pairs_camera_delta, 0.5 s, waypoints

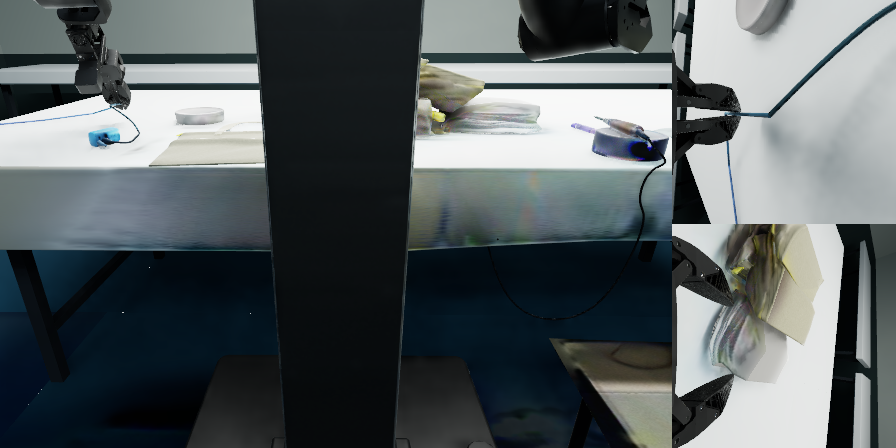R 460 -385 942, -29 23 93, 94 -12 32, 92. L -573 -318 1179, -8 47 88, -99 9 -14, 3. Camera 223, 0 -92 -40

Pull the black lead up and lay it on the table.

L: position x=+78 y=-51 z=-70 rotation rx=+8.7 ry=+27.9 rz=+10.9 grip=-3
